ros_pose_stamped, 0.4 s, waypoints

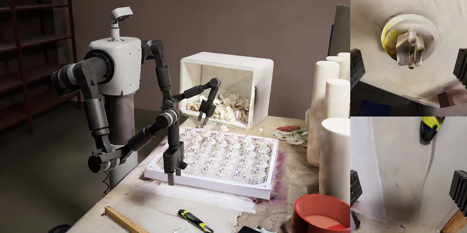R 487 -431 148, 3 -1 -100, 0 -100 1, 80. L 346 509 50, -28 -24 -93, 65 -76 0, 80. Camera 939 -1679 911, -32 88 -34, 94 34 0
right_pose: {position: {x: 0.4872, y: -0.4307, z: 0.1477}, orientation: {x: 1.000, y: -0.001, z: 0.015, w: 0.006}}
right_gripper: {position: 0.0800}
left_pose: {position: {x: 0.3459, y: 0.5091, z: 0.0502}, orientation: {x: 0.922, y: 0.340, z: -0.176, w: 0.063}}
left_gripper: {position: 0.0800}

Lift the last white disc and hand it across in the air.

right_pose: {position: {x: 0.4872, y: -0.4304, z: 0.1471}, orientation: {x: 1.000, y: -0.001, z: 0.014, w: 0.006}}
left_pose: {position: {x: 0.3394, y: 0.5041, z: 0.0294}, orientation: {x: 0.922, y: 0.338, z: -0.178, w: 0.061}}
